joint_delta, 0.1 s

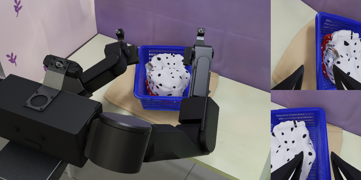R joints -50 18 20 -68 -35 5 67, 777 -197 184, 66 27 -70, 32 -94 -6, 53. L joints 46 1 -41 83 15 68 -76, 689 39 166, 68 -3 -73, 32 -89 34, 55. Torso joints 100. Base. Camera -347 -442 1027, 68 30 -66, 41 -91 0

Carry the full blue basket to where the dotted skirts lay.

R494510499517496515500501 L505503473500531526515501 B500500500
